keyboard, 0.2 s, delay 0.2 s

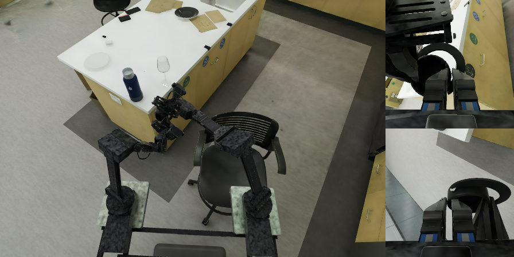R -189 879 625, -61 71 35, 72 68 -14, 7. L -142 924 612, 10 17 98, 64 74 -20, 5. Camera 1112, 0 86 51, 100 0 0

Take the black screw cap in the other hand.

R> d1 w1 x7 L> d3 f1 s1 z13
